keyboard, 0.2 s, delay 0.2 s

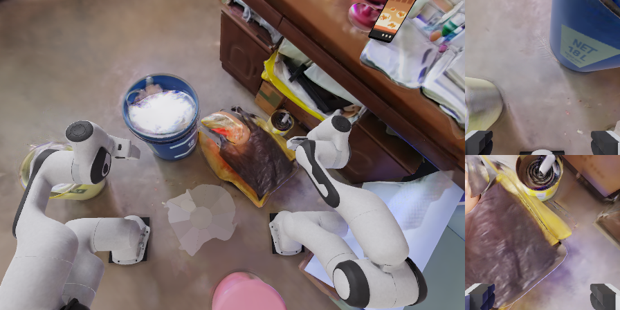R 443 914 314, 0 100 1, 100 0 2, 78. L -350 896 241, -2 100 2, 100 2 -1, 78. Camera 1200, 12 95 28, 99 -12 0

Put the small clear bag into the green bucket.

L> d34 r24 s8 e9
